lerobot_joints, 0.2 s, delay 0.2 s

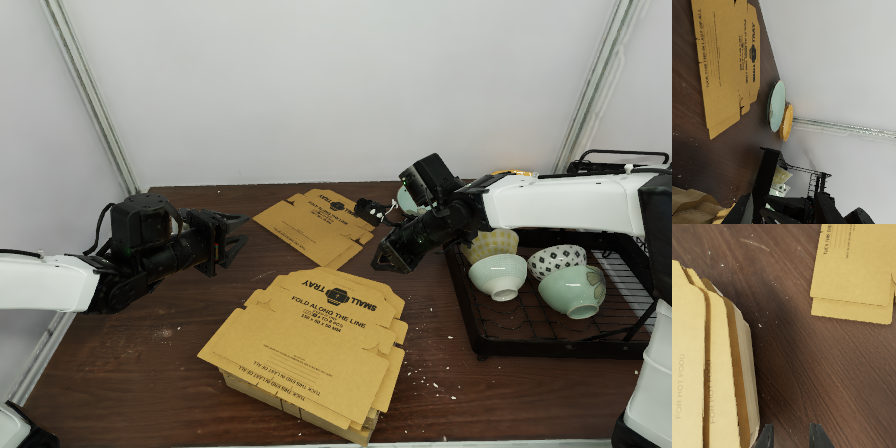R joints 37 103 72 -24 -17 -13, 336 -86 118, 27 55 -79, 84 -54 -9, 23. L joints -31 82 35 30 8 -89, 356 162 184, 74 -60 -28, 24 -16 96, 40. Camera -191 -15 654, 76 1 -65, 0 -100 -2
{"right_j1.pos": 37.1, "right_j2.pos": 103.2, "right_j3.pos": 72.3, "right_j4.pos": -24.0, "right_j5.pos": -16.6, "right_j6.pos": -13.2, "right_grip.pos": 24, "left_j1.pos": -30.7, "left_j2.pos": 81.9, "left_j3.pos": 35.3, "left_j4.pos": 30.2, "left_j5.pos": 8.1, "left_j6.pos": -88.8, "left_grip.pos": 42}

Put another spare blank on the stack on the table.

{"right_j1.pos": 37.5, "right_j2.pos": 104.4, "right_j3.pos": 70.9, "right_j4.pos": -19.7, "right_j5.pos": -16.1, "right_j6.pos": -12.7, "right_grip.pos": 24, "left_j1.pos": -65.2, "left_j2.pos": 65.4, "left_j3.pos": 12.6, "left_j4.pos": 42.8, "left_j5.pos": -39.6, "left_j6.pos": -96.6, "left_grip.pos": 43}
